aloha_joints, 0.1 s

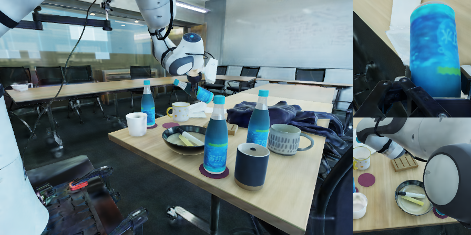R joints 7 47 19 -90 26 174 -138, 786 322 159, 53 43 -73, -60 -43 -68, 66. Camera 91 -380 325, 60 74 -30, 78 -62 0
[0.131, 0.829, 0.333, -1.564, 0.459, 3.044, -2.410, 0.73]

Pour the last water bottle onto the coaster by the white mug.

[-0.001, 0.685, 0.436, -1.748, 0.517, 2.914, -2.289, 0.29]
